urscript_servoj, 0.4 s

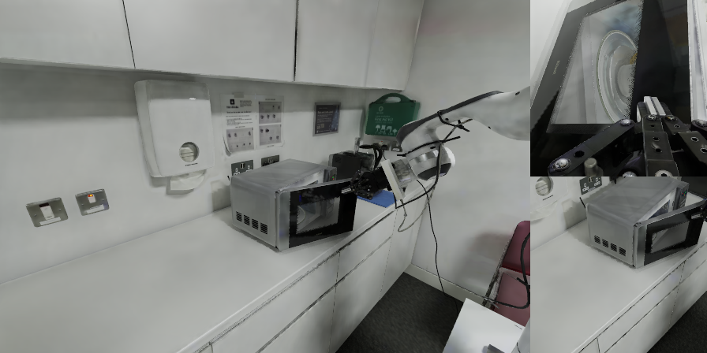R joints -13 -15 -8 -142 84 132 -9, 551 -65 221, 72 53 -45, 52 0 85, 0. Camera 136 648 534, 75 -59 -31, -62 -78 -1
servoj([-0.2322, -0.2685, -0.1461, -2.4837, 1.4641, 2.2956, -0.1622])
rq_move(254)

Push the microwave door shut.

servoj([-0.2506, -0.0637, -0.2161, -2.3517, 1.6468, 2.2117, -0.5182])
rq_move(255)
